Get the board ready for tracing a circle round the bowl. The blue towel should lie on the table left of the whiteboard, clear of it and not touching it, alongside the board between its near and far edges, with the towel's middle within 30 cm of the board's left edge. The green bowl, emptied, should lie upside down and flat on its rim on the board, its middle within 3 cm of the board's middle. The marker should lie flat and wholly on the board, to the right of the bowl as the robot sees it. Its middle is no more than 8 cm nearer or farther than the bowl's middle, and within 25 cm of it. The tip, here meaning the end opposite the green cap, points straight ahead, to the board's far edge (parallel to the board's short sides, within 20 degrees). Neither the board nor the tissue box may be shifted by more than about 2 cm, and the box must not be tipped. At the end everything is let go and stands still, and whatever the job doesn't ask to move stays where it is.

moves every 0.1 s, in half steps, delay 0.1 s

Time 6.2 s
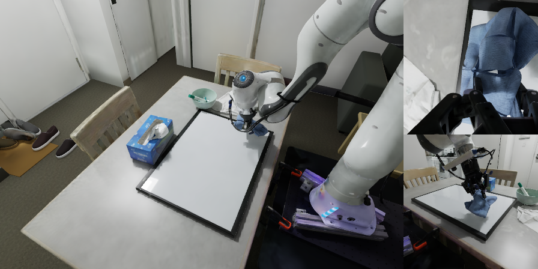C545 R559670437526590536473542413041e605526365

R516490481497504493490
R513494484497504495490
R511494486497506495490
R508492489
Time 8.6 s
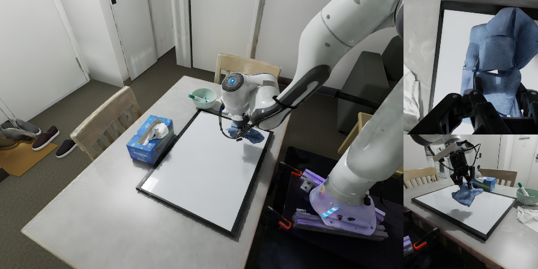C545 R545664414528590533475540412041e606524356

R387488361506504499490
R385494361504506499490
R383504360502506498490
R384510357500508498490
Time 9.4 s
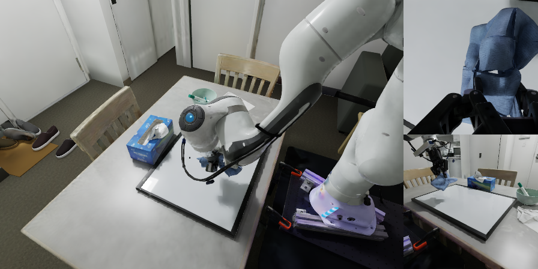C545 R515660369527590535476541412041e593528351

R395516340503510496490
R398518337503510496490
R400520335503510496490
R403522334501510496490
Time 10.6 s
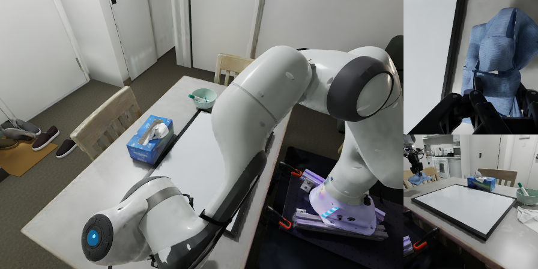C545 R483672304529591531476538411041e557555338

R464628487512508500490
R469608494511506504490
R472590498511506506490
R475564501511504506490
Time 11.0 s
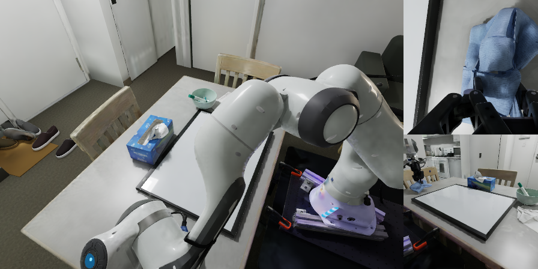C545 R481686302532590531476539411041e551566335

R479544504511504508490
R481532504511504508530
R483526505511504508530
R485526505511502508530
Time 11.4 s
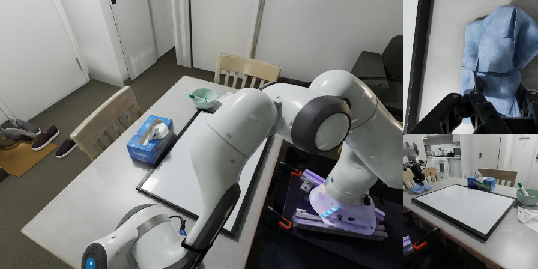C545 R480688302532590530475539411048e549569334

R487528506511502506522
R491526504509502506513
R494522501507502504500
R496512501
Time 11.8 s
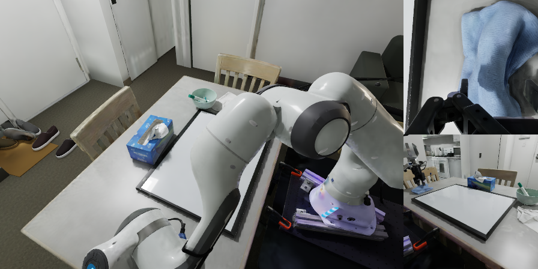C545 R479691302530589534473542413070e549570333

R496502501
R498496502
R499494504
R502494502
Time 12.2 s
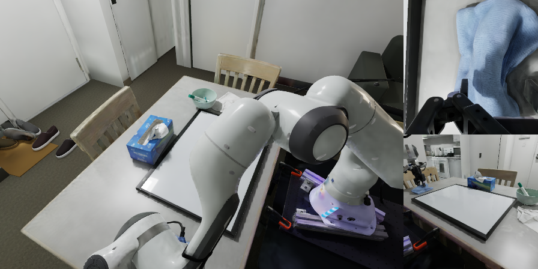C545 R478692302529589535472543414070e549572332

R505496503
R506496501
R506496501
R506496501
R506496501
R506496501
R506496501
R506496501
R506496501
R504498501
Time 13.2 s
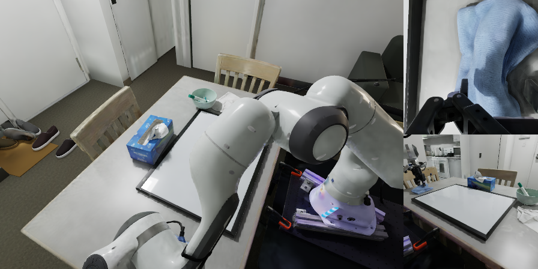C545 R478692303529589535472543414070e549572332

R504498501
R504498501
R504498501
R504498501
R504498501
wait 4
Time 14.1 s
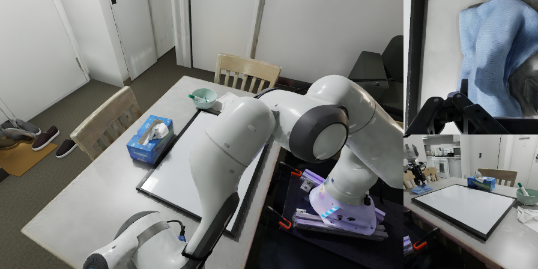C545 R478692303530589535473543414070e549571332

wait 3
R500474488
R500448478
R505400464498502502500
R508362459
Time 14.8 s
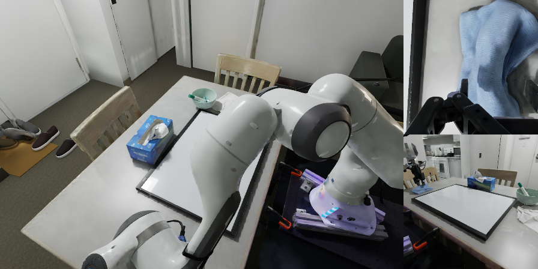C545 R478687301529589534473542414070e551568332

R516358511498516508500
R523368568497530514500
R531402631496544518492
R535430670496554522492
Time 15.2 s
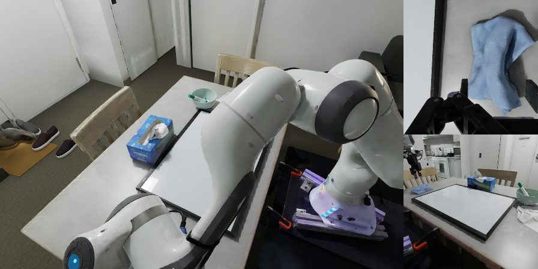C545 R480666304529591530463539416068e558556336

R536450687493558525491
R539458683495558527500
R541458675495558527493
R539452665494556529500
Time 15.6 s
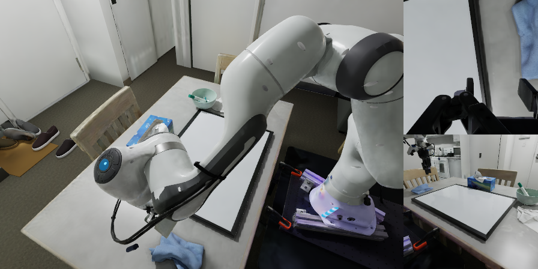C545 R483659333527595519438531428059e570541348

R535452660494558529493
R531452661494558529500
R527458662494558529494
R522466664494560529500
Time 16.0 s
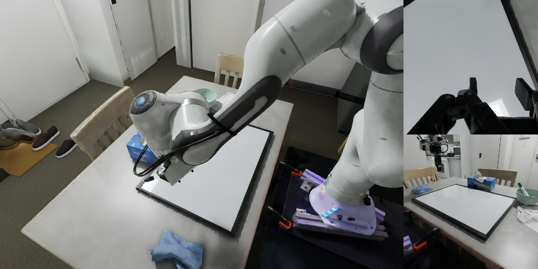C545 R489653360519598509418521447052e583533353

R521474663492560529494
R516480664491560527500
R514486666491560527500
R510490667491558527500
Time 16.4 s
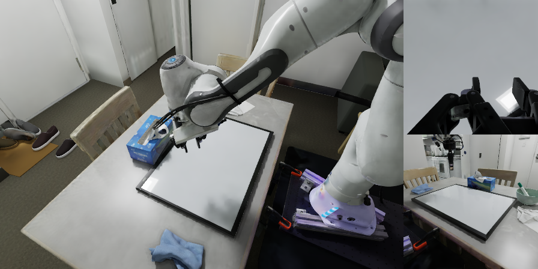C545 R494650387509600500404509474046e591529358

R507496669491558527500
R505500670489556526500
R504506672489556526500
R499512677489556524500
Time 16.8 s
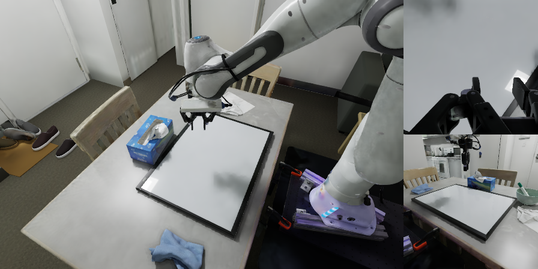C545 R501649416494600493401495509046e594529364

R495522680489556524495
R488526685487556524495
R483532690487556522500
R481534696487556522500
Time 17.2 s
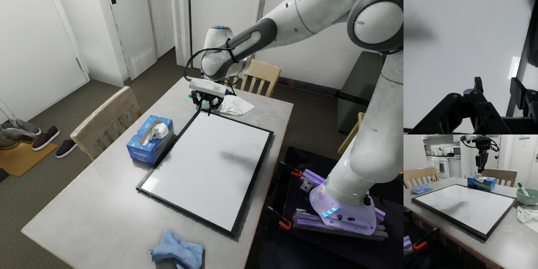C545 R505651438482598490408487536040e594532372

R481538698487556522500
R481542700487556522500
R480546702487556522500
R482548702487558522500
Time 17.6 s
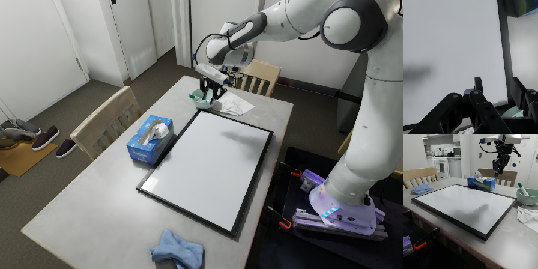C545 R509654464469594490424481563040e591539384

R483552700486558520500
R481552696486558520500
R478548671487550516500
R475544646487542514500
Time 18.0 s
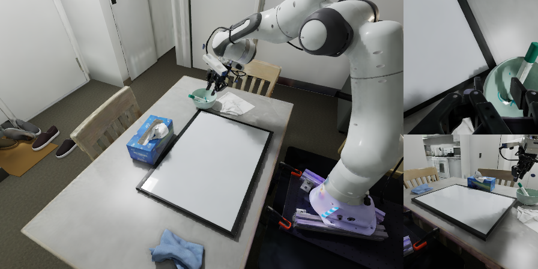C545 R512660491457590496447479582040e589549396

R469532596490526508500
R464522556493516505500
R462512527493508503500
R465508513496504501500
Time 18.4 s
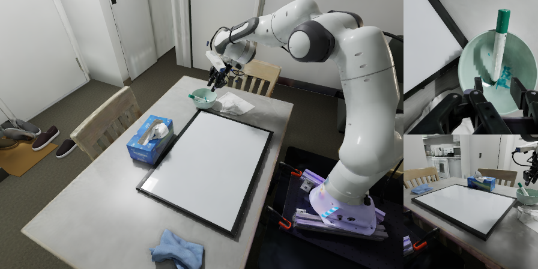C545 R512663501454589498457479588040e588557403

R470506508
R472508507
R476508507
R482504511
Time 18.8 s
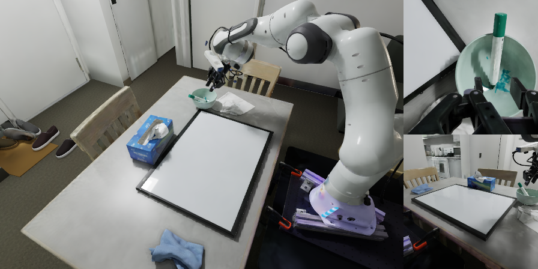C545 R509664501453588497458481589040e587558404

R490500510
R498496508
R503494505
R504496501
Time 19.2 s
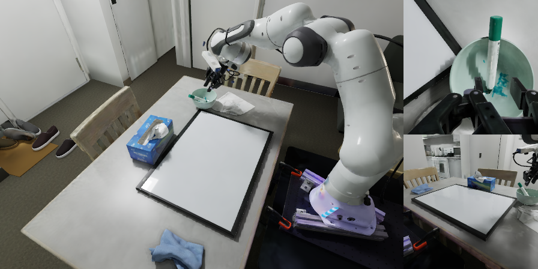C545 R508664503453588497458481589040e586560405

R504496499
R503498496
R501500494
R501500494
R501500494
R501500496
R503498496
R503500496
R503500496
R488518498
R473538501500498500500
R453566503
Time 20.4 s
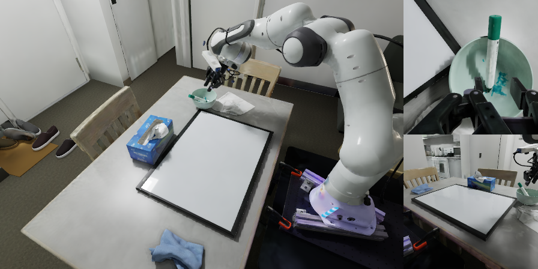C545 R507665502454589497458481589040e585562405

R435590509500496502500
R433594517
R438590524
R449570531505502503500
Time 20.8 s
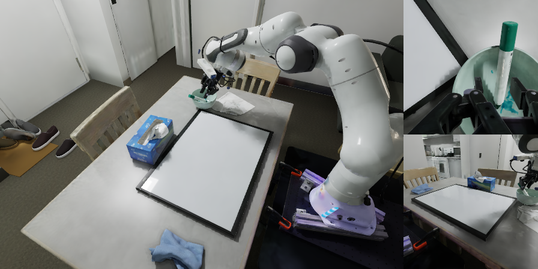C545 R501677499454589493455484588040e581568407

R457552530507504504500
R467528530507504504500
R476516526505504503500
R483512523504504503460
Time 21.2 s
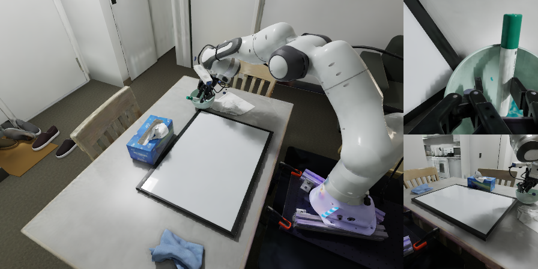C545 R497682500454589494455483588040e579575409

R487508522504504503460
R488508520504504503463
R488506518504504503472
R491506516504504503481
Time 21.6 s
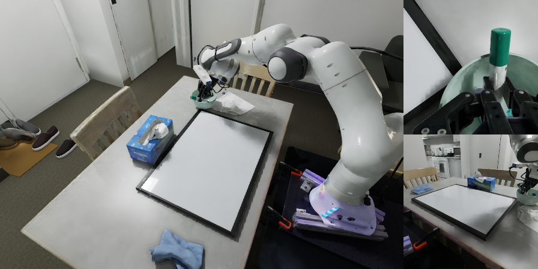C545 R496683502454589495456482588018e579576409

R493506513504502501482
R496506507502500500482
R499506504
R502506500
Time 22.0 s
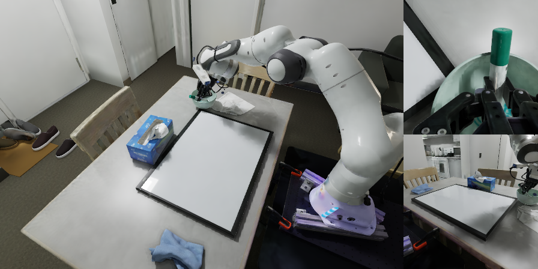C545 R495683503453588496457480588018e578577410

R504506499
R504506499
R505476497
R505448497
R506404489
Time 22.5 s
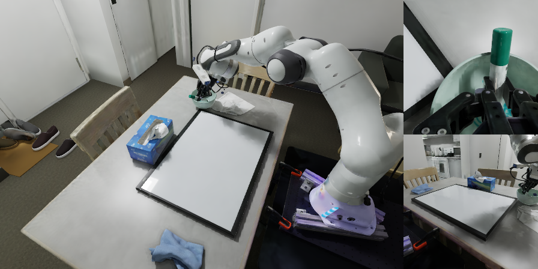C545 R495682504452588497457480588018e579577410

R508362479
R513348468
R520352453497498495490
R526396450495498495490
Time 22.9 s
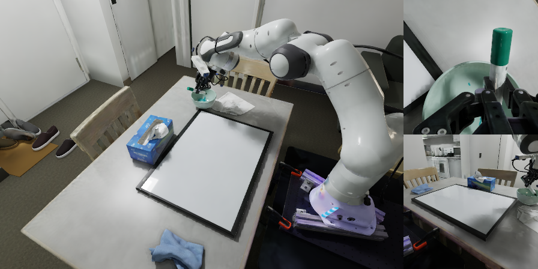C545 R492666505450587499458477588018e580571408

R530440453493498493490
R531472459494498491490
R529486465494498491490
R526488471495498493490
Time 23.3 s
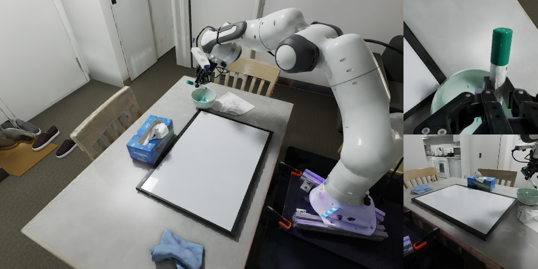C545 R493661503451587498458478588018e581565405

R524482472495498493490
R521478476497498495490
R516480481
R509486487
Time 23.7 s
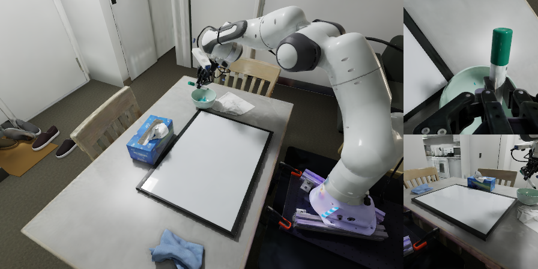C545 R495659500453588497457480588018e582563404

R505496493
R500504498
R498508502
R495506505
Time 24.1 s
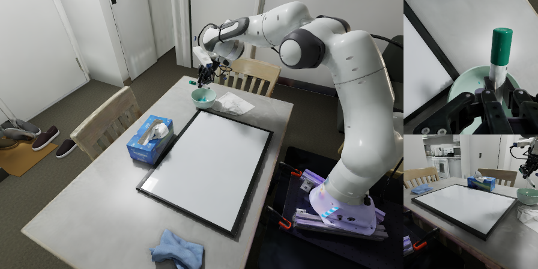C545 R497658499453588496456481588018e582560403

R495504507
R494502509
R494502509
R494502509
R494502509
R494502509
R506502491509482498490
R520502471515464497490
R535502448522444494490
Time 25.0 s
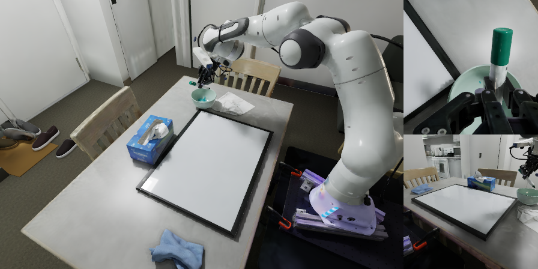C545 R497658498455589496451479585018e583560402

R550500424526430493490
R559496408528422493490
R565490399528418493490
R570490394530416494490
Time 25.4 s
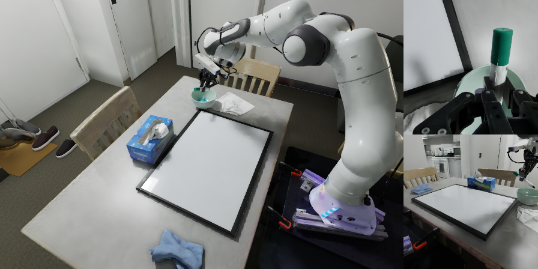C545 R502661491461592492424473559018e584555399

R574492394530416494490
R574498392530416494490
R576502393530416494490
R576506395532416494490
